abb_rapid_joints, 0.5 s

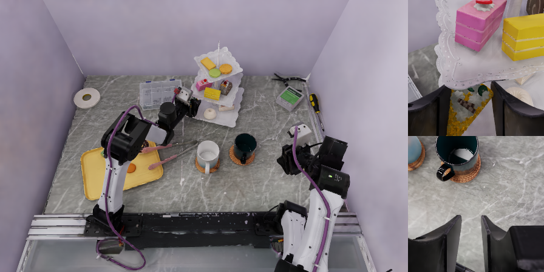R joints -23 36 48 -61 -38 -35, 180 -286 196, 72 36 -59, 45 -89 0, 27. L joints -27 128 64 65 7 0, 513 16 101, 83 -56 3, -56 -83 0, 45. Camera -183 4 944, 52 -3 -86, -1 -100 2
T_ROB_R: MoveAbsJ [-23.3,36.4,48.2,-60.8,-37.7,-34.8], vmax, fine, tool0;
T_ROB_R: g_MoveTo 27.2;
T_ROB_L: MoveAbsJ [-27.3,128.4,64.2,65.3,6.5,0.2], vmax, fine, tool0;
T_ROB_L: g_MoveTo 44.5;

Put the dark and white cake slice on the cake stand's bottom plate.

T_ROB_R: g_MoveTo 27.9;
T_ROB_L: MoveAbsJ [-27.7,133.7,68.5,63.2,6.5,0.7], vmax, fine, tool0;
T_ROB_L: g_MoveTo 34.0;
